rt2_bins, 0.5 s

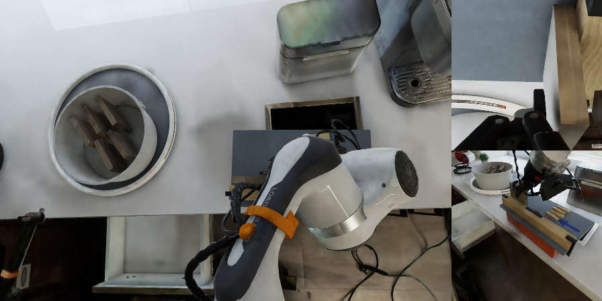R 507 -150 167, -3 62 -79, -100 -5 -1, 40. Camera 456 -173 881, 17 17 -97, 9 -98 -16

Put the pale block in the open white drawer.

0 128 126 127 173 130 128 140
